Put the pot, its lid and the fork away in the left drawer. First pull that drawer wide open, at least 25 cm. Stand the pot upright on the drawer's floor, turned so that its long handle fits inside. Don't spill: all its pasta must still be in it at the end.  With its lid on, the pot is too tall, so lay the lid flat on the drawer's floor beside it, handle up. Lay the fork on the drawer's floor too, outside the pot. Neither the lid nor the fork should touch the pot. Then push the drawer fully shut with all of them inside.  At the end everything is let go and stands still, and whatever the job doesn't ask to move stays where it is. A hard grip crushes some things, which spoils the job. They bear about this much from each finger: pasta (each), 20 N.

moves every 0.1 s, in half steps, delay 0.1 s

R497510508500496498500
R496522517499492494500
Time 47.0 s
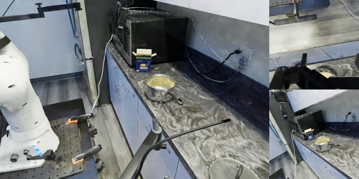C532 R488543437475597502484494599089e407470367

R492544533497482488500
R487564544494474485500
R483578548492468481500
R483584548492464479500
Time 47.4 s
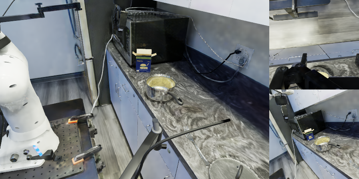C532 R486550444481598499475496597089e408470368

R487584546494464479500
R489582544494464479500
R491580543494464479494
R491578543494464479494
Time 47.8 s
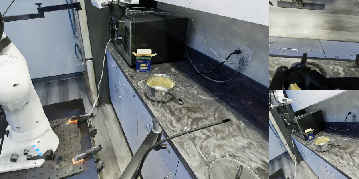C532 R484562453491599493459502591088e410470371

R491578545494464479491
R491580547494464479500
R492580549494464479493
R492580549494464479500
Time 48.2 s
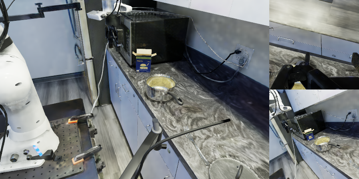C532 R481574461503599490445510583079e413471375

R492578551494466479494
R492578551494468479500
R492578553494468479492
R492580555494470479500
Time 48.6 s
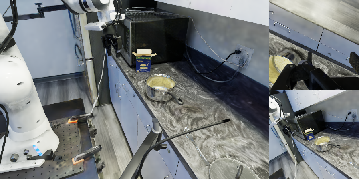C532 R480585469515598488432519571072e418472380

R492580557494470479493
R493580559496470478500
R493580561496470480494
R493578563496470480500
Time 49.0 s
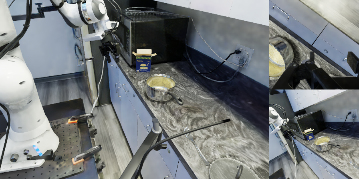C532 R478597477528595489423529557064e425475388

R495578565496470480492
R496576569496470480500
R498576571496472480493
R500578572498472480500
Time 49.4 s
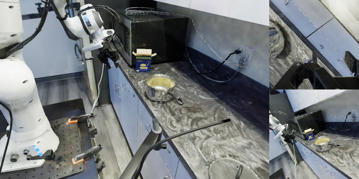C532 R476609485539592491418539542056e432479396

R502578572498472480493
R504580572498470480500
R504580572498470480493
R504580572498470480500
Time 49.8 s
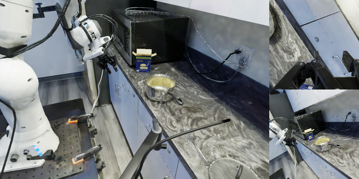C532 R475620494549587496417548527048e438487407

R504580572498470480493
R504578572496470480500
R506578574496470478493
R508576574497470478500
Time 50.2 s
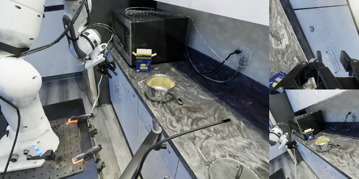C532 R474632503556583503417555512041e440496417

R510576571497472476500
R510576569497472476500
R510576571497472474500
R510572569497472474500
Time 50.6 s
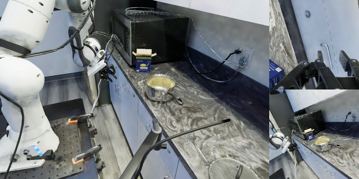C532 R474644512562578511422563497038e441506426

R510552555498480480500
R512544549498482482500
R513534545500484484500
R515528541500484484500
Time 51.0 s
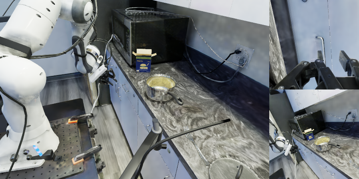C532 R473653519566574516427568487038e440515433

R512526537500486484500
R511516527501490488500
R509512525501492488500
R508508521501492488500
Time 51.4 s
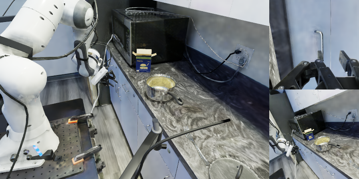C532 R473658522567571519431570483037e439520435

R510508521501492488500
R510508519499492490500
R510510519499492490500
R510510519499492490500
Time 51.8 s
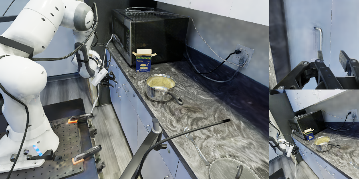C532 R473660524568570521433571481037e439523437

R510506517499492490500
R510500513499494490500
R509496509499496492500
R509492507499496492500
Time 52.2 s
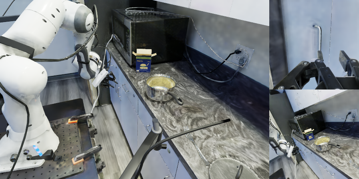C532 R473661525568569522434572480037e438524438

R509492507499496492500
R509492505499496492500
R507494505499496494500
R504496504
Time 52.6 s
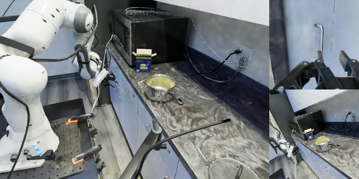C532 R474661526570568523436574479037e438525438

hold
hold
hold
hold
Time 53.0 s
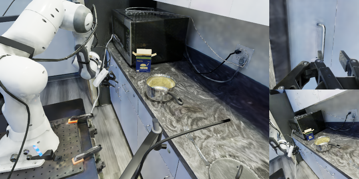C532 R475660526570567524437574478037e438525438

hold
R504504500
R506506501
R527524511500500500493
R544542519500500500493
R560558527500500502492
R566570533
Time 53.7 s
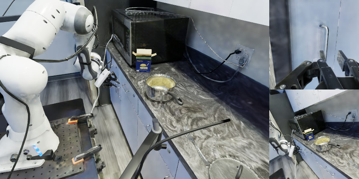C532 R480663528572565523438576478030e439529439

R556568532501500506500
R548560529501500506500
R531546525503500506500
R521534522503498508500
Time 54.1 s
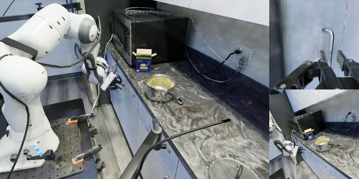C532 R488671530573565522439576478028e441538440

R510522517503498508500
R505514511503498508500
R503510506501498506472
R500510504501498506472
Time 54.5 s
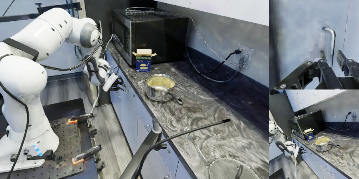C532 R489672532572565523439576478026e442541441

R500510502501500506475
R498510502501500506485
R502504502501500506494
R502504502501500506494
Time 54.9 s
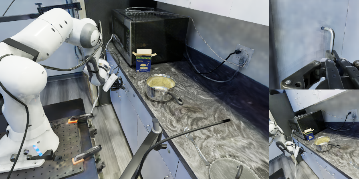C532 R489673532572566523438575478007e441541441

R488504497501500506493
R475504493
R446504484
R418504473
R393504466
R368504457
R354504452
R347504451
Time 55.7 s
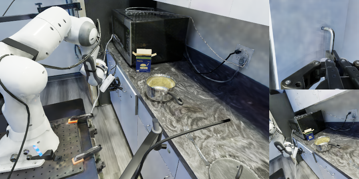C532 R481673529572565523438576478007e438539441

R347504451503500506493
R349504451503500506493
R354504452501500508493
R356504454501500508493
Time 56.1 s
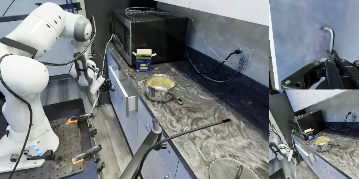C532 R466673524573564523439577478007e432534442

R358504454501500508493
R360504456501500508493
R360504456501500508493
R360502456501500508493
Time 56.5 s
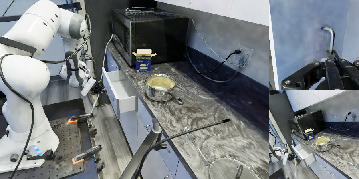C532 R451673519573564523439577478007e427532443

R360502456501500508493
R360502456501500508493
R360502458501500508493
R364502457501500508493
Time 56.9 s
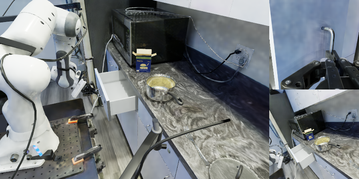C532 R437673514573564523439577478007e421530444

R364502457501500508493
R364502459501500508493
R366502459501500508493
R371502460501500508493
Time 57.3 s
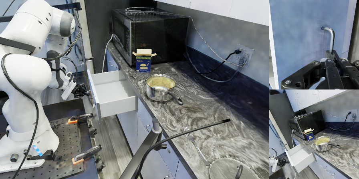C532 R422673510573564523439577478007e414530444

R379502464501500508493
R394502468501500508493
R408502474501500508493
R423502479501500506493
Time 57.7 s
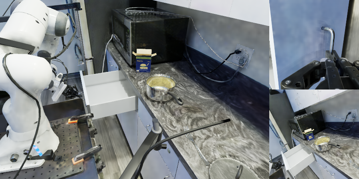C532 R410673505572565524439576478007e409529444

R436502483501502506493
R444502486
R450502488
R450502488
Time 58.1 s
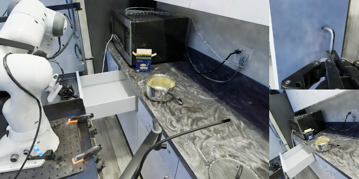C532 R405673504572566524438575478007e406529444

R450502488
R452502489
R461502490502502504523
R467502494502502504523
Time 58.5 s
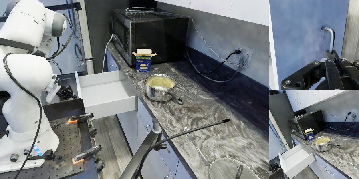C532 R403673503571566524438575477008e405530444

R471502495502502504523
R481500494500504502513
R491500491
R493500491
